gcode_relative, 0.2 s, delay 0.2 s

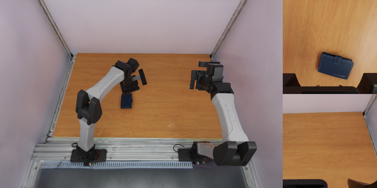R 336 -311 222, 74 -1 -68, -2 -100 -1, 73. L 358 106 122, 12 -14 -98, -97 -25 -9, 39. Camera -141 14 947, 50 -1 -86, -1 -100 1

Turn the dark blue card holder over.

T2 G91 G1 X0.3 Y-2.8 Z-4.7 A0.7 B0.5 C-1.7 S39.8
